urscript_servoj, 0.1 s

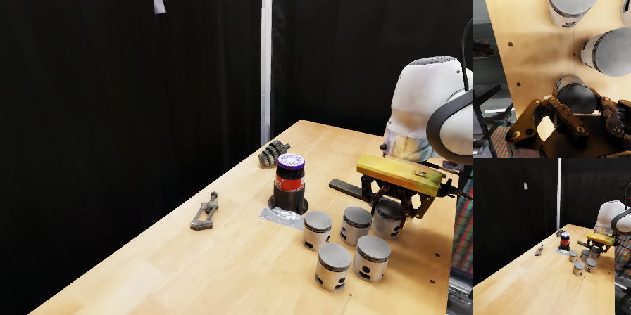R joints 20 14 -16 -147 12 160 88, 442 18 37, -2 0 -100, 99 -10 -2, 58. Camera 412 612 475, 53 -69 -48, -80 -60 -3
servoj([0.3438, 0.2463, -0.2724, -2.5594, 0.2130, 2.7942, 1.5433])
rq_move(86)

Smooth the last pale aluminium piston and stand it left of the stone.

servoj([0.3419, 0.2534, -0.2635, -2.5736, 0.2276, 2.8326, 1.5381])
rq_move(187)
